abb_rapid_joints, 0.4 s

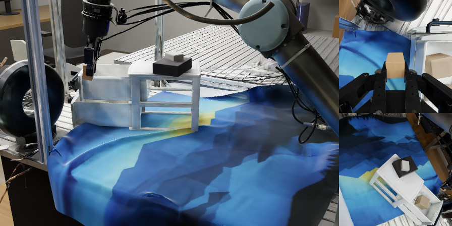R joints 4 -45 26 -81 -87 -21, 809 181 227, 16 6 -98, 44 -90 2, 30. Camera 33 1107 564, 44 -82 -37, -88 -48 1
MoveAbsJ [4.3,-44.7,26.2,-80.8,-87.0,-20.6], vmax, fine, tool0;
g_MoveTo 30.4;

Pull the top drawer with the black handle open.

MoveAbsJ [2.7,-44.9,25.6,-81.7,-87.7,-22.4], vmax, fine, tool0;
g_MoveTo 0.0;
